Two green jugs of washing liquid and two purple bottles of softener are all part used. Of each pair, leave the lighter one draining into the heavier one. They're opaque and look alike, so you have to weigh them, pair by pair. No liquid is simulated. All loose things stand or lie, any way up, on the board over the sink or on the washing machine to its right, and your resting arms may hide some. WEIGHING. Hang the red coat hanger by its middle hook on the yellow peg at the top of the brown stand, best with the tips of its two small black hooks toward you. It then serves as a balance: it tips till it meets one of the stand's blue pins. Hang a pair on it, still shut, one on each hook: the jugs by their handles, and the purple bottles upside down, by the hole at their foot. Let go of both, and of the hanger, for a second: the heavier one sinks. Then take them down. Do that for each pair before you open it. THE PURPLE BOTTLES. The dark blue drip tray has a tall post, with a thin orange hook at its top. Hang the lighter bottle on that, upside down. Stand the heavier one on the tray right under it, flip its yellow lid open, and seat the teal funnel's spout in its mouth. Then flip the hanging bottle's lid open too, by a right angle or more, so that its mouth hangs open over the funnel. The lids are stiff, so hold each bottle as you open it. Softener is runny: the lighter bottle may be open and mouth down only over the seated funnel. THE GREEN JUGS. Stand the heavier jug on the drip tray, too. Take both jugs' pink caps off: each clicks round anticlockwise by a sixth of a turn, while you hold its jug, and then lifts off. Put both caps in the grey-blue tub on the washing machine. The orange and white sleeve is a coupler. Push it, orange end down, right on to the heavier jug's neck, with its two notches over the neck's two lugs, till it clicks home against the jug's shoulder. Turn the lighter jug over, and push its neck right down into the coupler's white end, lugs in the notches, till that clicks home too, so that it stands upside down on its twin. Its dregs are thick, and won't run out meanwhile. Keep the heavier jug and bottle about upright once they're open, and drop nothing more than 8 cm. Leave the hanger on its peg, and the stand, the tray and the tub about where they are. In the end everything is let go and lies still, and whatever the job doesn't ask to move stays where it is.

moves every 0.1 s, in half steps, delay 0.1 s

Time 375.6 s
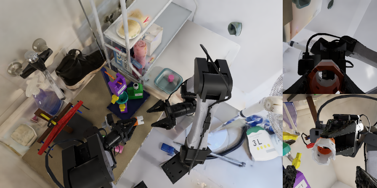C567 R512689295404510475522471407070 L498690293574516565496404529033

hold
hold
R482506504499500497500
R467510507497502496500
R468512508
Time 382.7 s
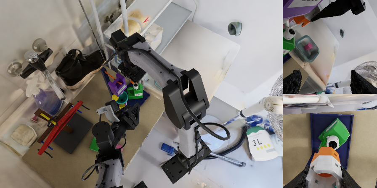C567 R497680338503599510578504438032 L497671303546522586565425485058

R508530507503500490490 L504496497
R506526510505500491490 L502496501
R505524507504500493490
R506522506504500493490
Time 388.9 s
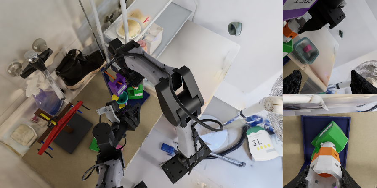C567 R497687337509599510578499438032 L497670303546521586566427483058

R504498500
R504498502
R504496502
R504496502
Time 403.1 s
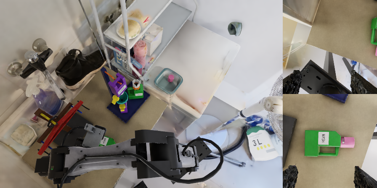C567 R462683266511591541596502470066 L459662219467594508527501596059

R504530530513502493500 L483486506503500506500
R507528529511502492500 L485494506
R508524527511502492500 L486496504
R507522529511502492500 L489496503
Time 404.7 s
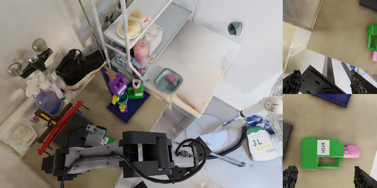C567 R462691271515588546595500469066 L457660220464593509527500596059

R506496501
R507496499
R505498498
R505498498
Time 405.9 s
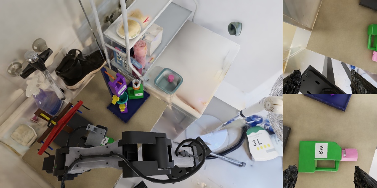C567 R464691271516587547595499470066 L457660220464593509527500596059

R498496499
R498496499
hold
R498496499
R517490519487500502500 L498500499501496503500
R539482537478498502500 L492498498503492504500
R550476550472498505500 L489496499504490505500
R540474552470498513500 L493516521505494498500
R530480544471496519500 L498538545508498490500
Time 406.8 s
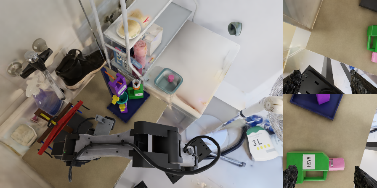C567 R473688279521589541595493468066 L456660220464593510525499597059

R528490541473496520500 L503558561507502483500
R514494528479496518500 L501554544505496482500
R511492529484494521500 L504552543502492483500
R513488535486494525500 L508552548502494485500
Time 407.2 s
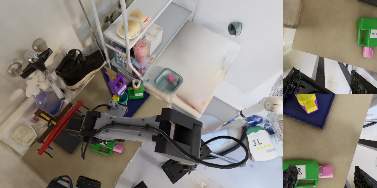C567 R483685287518594530594492468066 L458667229473595514529494595059

R522484542486494525500 L519562561501502482500
R510482540491494525500 L513552546499498486500
R508478532495490525500 L512550545498494487500
R511476526499486527500 L514552549498492487500
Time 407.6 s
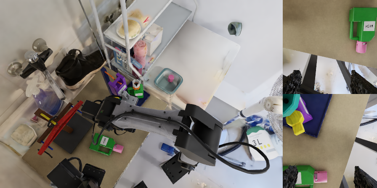C567 R491682294514596526595496468066 L461675239483597515534491594059

R517470528502484529500 L522562555497494485500
R507472529502486529500 L518554542497492489500
R498470520505484528500 L519550545498492492500
R495470513508482527500 L525550550498492492500
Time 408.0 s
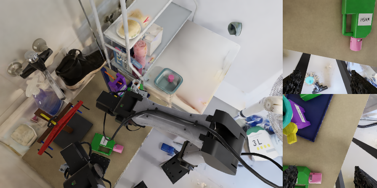C567 R498678297505596528596502473066 L465683247491599512535492593059

R500466512510482528500 L533558557497494489500
R493468512511484526500 L525550541496492491500
R491466513511486526500 L528550541498492492500
R492468510512484525500 L533550543495494493500
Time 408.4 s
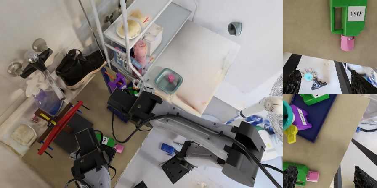C567 R504673297498595532597509479066 L469690256496599510535492593059

R497464510513486526500 L545562547491496491500
R488468509512488525500 L533548532493494492500
R485470510510488524500 L526550528496492495500
R485474510509488521500 L524552527495490497500
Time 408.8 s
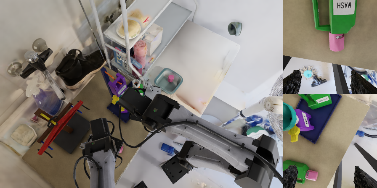C567 R507669297491593536598515485066 L475697263499600507536494593059

R485474510509490521500 L530560524490494497500
R484472509511490522500 L524556518490492497500
R481478510507492520500 L514540512496492500500
R481482510506492517500 L504532505496492500500
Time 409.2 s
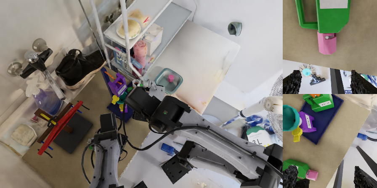C567 R510666297487591539597519488066 L479706267500600503535497594059

R479482509506492517500 L500530496496494500500
R477482508506492517500 L501532487493496501500
R480482507506494517500 L501530482493498501500
R479482509506494517500 L502532476491498500500
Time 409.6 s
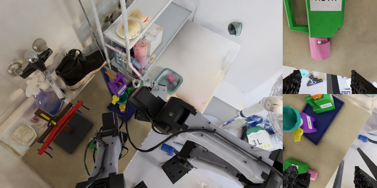C567 R511665298485590540597521491066 L480709270500600505533495594059

R479482509506494517500 L501532473488498500500
R479482509506494517500 L501532473488498500500
R477484508505496516500 L501528473488500500500
R476486507505496516500 L502522471491500500500
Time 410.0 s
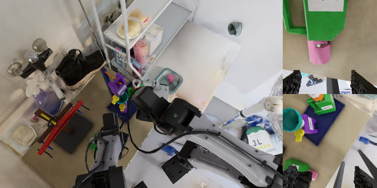C567 R512664298483589542597522492066 L480712270501600504533496594059

R475488509503496515500 L501516473491500500500
R475490509503496515500 L500514470490500501500
R473488508503496515500 L501512473490500501500
R473488508503496515500 L501512473490500501500
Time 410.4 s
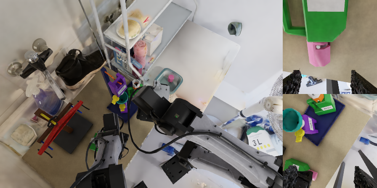C567 R512664298483589541597522492066 L480712269500600504533496594059

R475488509503498515500 L500512475491500500500
R476488510504498514500 L499508481493500501500
R481490510506500510500 L498504487
R487494507503500506500 L498500492
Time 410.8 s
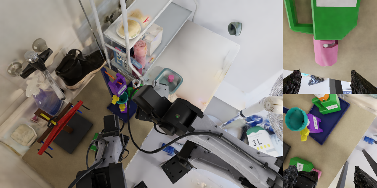C567 R510663298478589541596527493066 L480714267501600501533499594059

R493496505 L499500493
L499500493
L500500496
L500500496
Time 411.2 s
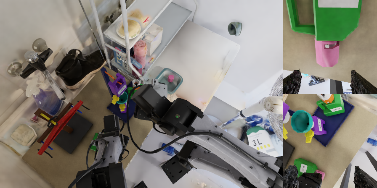C567 R508662299476587542595529494066 L480714267500600501533499594059

L500500496
L500500496
L500500496
hold
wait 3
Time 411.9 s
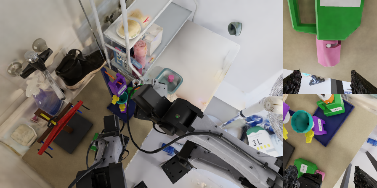C567 R508662299476587542595529494066 L480714266500600500533500594059

hold
R503502499495484497500 L493516517504500500500
R504504497489468494500 L485532535510498503500
R505506498485454494500 L487550532508498502500
R503506495483442493500 L485554531510498503500
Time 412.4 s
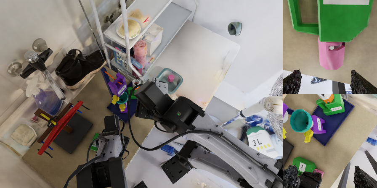C567 R510663300474589538596528499066 L480718266501600497533503594059

R504504493481436494500 L489546524510500503500
R504504493482434495500 L491538516508500502500
R503506490481432497500 L491522520510500503500
R503508486480432498500 L491510525510500503500
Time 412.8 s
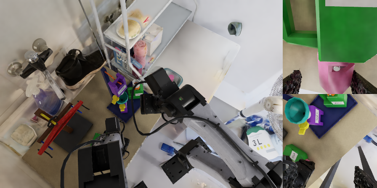C567 R512665303471593524595525520066 L480725264501600495532505595059

R503504486478432502500 L491504525510500503500
R503502486480432503500 L492502523510500503500
R509500487481432505500 L492502523510500503460
R517498486481430505500 L492502523511500501460
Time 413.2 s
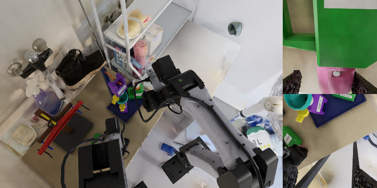C567 R514667304468594509588526540066 L480725265501600496532504595050

R522496485480432507500 L497502501500500500460
R525492480480432507500 L503502479490500497469
R521492475479436509500 L501476494496504498469
R517490473478442511500 L499450511505506498469
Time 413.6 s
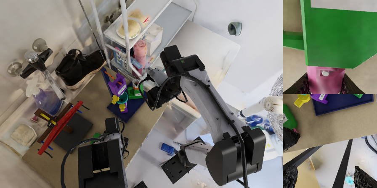C567 R519668307468594492572529563066 L479725266500600497533503595032

R511490472480452512500 L497436521510508499490
R505490478479458513500 L502432538523516499490
R499490486480460516500 L509440550532524500490
R491494488481468517500 L517456548536534497490
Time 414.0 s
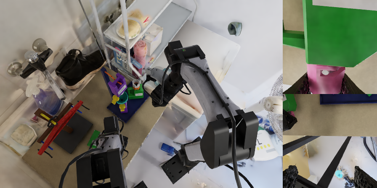C567 R521668308468593481556534575066 L478719269499600504538497593032

R485500482482476515500 L525468541539540496490
R481500471483486514500 L529476539543544496490
R481498469486492513500 L531476547547546498490
R479500468487496511500 L530472558553546499490
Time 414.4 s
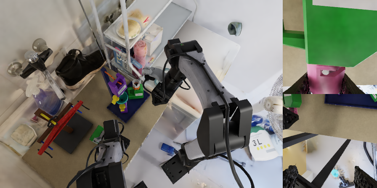C567 R520669309466591478549537579066 L481718268502599514553486584032

R479504468485496510500 L531470563555548500490
R480506466488496509500 L536468559556550501490
R481506469488498509500 L539466558556550501490
R484502471488498509500 L540464556558552502490
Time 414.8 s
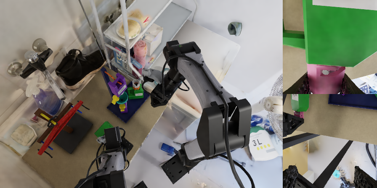C567 R519671307466590475547540579066 L485719269507596529568475569032

R484498475491498509500 L542460557558552502490
R485494478491498509500 L544456556560552503490
R487494477492498507500 L547452556560552503490
R489494478492500507500 L549450557560552503490
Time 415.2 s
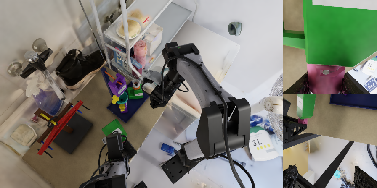C567 R518671307465590475547540579066 L489719268514591540581466549032

R489494478492500507500 L550446558561554506490
R491494479493500505500 L551444560561554506490
R494494483494500503500 L552444559560554508490
R498494487 L550444558560554508490
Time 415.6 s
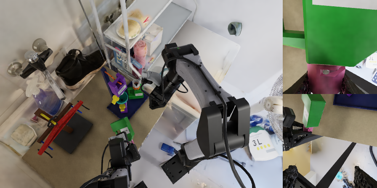C567 R517672306463589473545543578066 L495717270521583551590463524032

R501494489 L552446554557554509490
R503496490 L551446556557554509490
R502496492 L553442561559554510490
R503498495 L548440566560550511490
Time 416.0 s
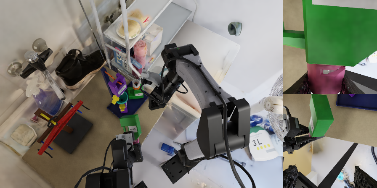C567 R517671305462588472545544578066 L499716272528578557594465502032

L546438566560548511490
L541436571560544511490
L536434575560540511490
L531428581561536509490
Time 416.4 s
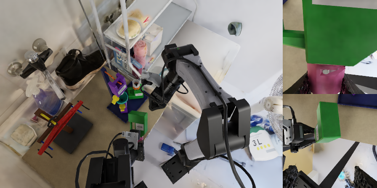C567 R517671304462588471545545577066 L503715276534571562594472480032

L528424586561532509490
L524420584561530506490
L523428570551524503490
L522432560545522502490
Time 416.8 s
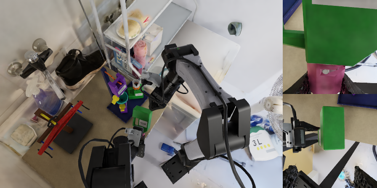C567 R517671304462588471545545577066 L504713283537563568592482466032

L519436556543518501490
L517436555541518500490
L517438555540518502490
L517436555540518502490
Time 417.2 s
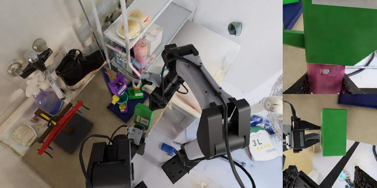C567 R517671304462588471545545577066 L504711285539559571591486462032

L517436555540518502490
L516442545537516500490
L517446539533514498490
L516448536530512496490
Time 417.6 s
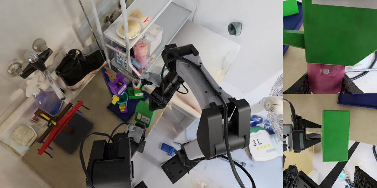C567 R517671304462588471545545577066 L505710288540556573590490458032

L516448534527512497490
L516446534527512497490
L516446534527512497490
L512450532525510496490
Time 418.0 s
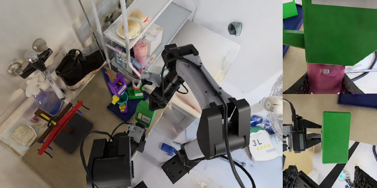C567 R517671304462588471545545577066 L506709289542554573589491456032

L509456525522506498490
L505468516516504500490
L501478510511502501490
L500488504506500501490
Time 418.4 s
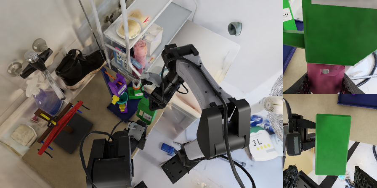C567 R517671304462588471545545577066 L507704292545547576588493453032

L499496502
hold
L498504499
L498504499
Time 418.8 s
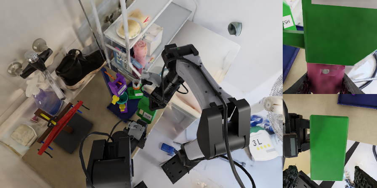C567 R517671304462588471545545577066 L507703292545545577588495452032

L498504499
L498504499
L496504500
L496504500
L496504498
L498504499
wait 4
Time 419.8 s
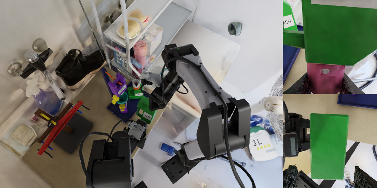C567 R517671304462588471545545577066 L506703293544545577588495453032

R496516503503506506500
R491530504506512510500
R486542497506510510500
R479540497506508510500
R474532497504506509500
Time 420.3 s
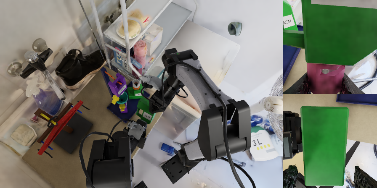C567 R517676302462588472548545576066 L506703293544545577588495453032

R473526494501504510500
R475516495501502510500
R480506498501502510500
R484502500501502510500
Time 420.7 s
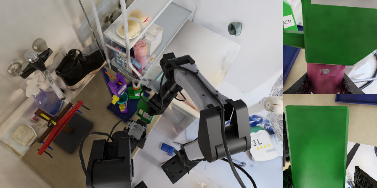C567 R516679302462588472548545575066 L506703293544545577588495453032

R485500498501502510500
R485500498501500510460
R485502498502500508460
R488500498501500507460
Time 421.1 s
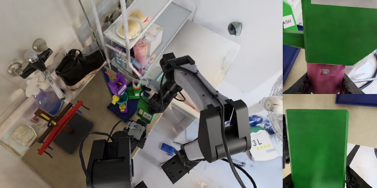C567 R515679302460588473548545576044 L506703293544546577588495453032

R493500501502500505461
R493500501500500504460
R493500501500500504460
R492498498502494505490 L515510485496512500490
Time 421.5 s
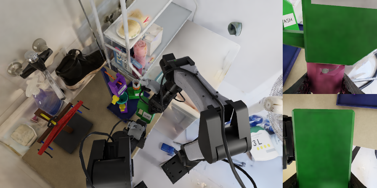C567 R515679301459587473547545576040 L506704293543546578589495454032

R493496496504488509490 L529520473491522500490
R493496496507474516490 L527514472490536492490
R494496499509462521490 L526510473489550487490
R494494503512456525490 L526502473488560480490
